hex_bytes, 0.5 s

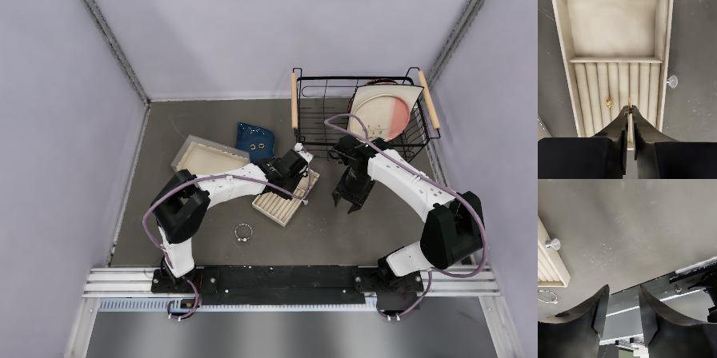R 203 828 359, 3 100 2, 82 -2 -57, 38. L 33 880 435, 30 86 41, 81 0 -59, 6. Camera 946, -3 88 48, 100 3 0

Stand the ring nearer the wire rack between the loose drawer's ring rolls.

80080080080080080092B7B17FD888800800800FFF
